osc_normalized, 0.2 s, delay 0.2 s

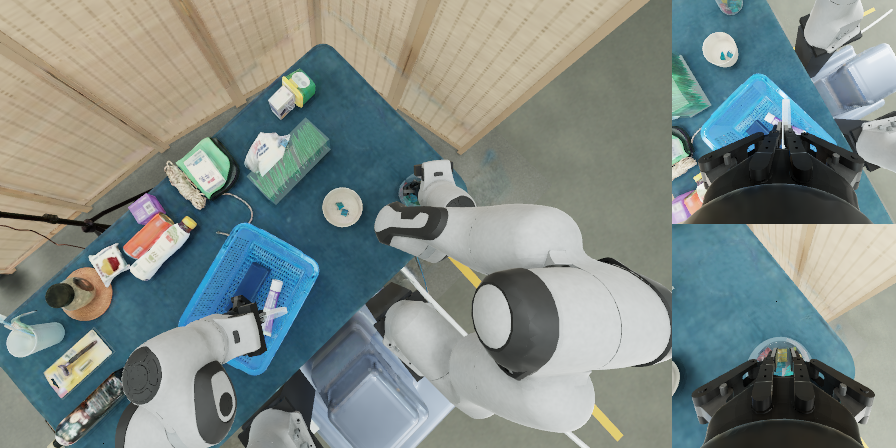R 305 -531 62, 32 -24 -92, -52 -85 5, 20. L 289 21 240, -11 -24 -96, -91 40 0, 3. Camera 288 -201 1016, 8 -6 -99, -62 -79 0

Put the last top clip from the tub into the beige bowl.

[0.001, 0.000, 0.003, -0.001, -0.001, 0.003, 0.53, 0.000, 0.000, 0.000, 0.000, 0.000, 0.000, 1.00]
